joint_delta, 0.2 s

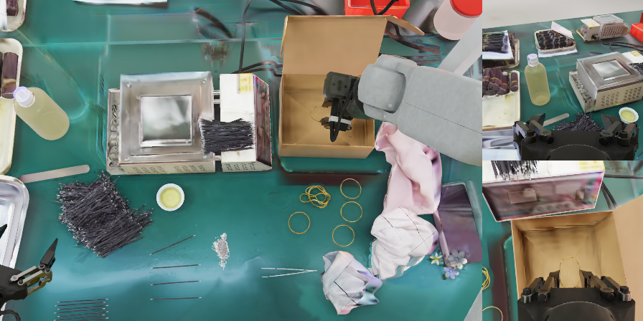R joints 44 59 -124 83 70 -14 -22, 547 -201 64, 18 20 -96, 98 -17 14, 32. L joints 116 -68 -72 -137 -24 33 32, 300 322 215, 78 -24 -57, -29 -96 -1, 89. Camera 171 -24 1212, 24 -1 -97, -3 -100 0

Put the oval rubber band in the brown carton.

R471506513474497505498490
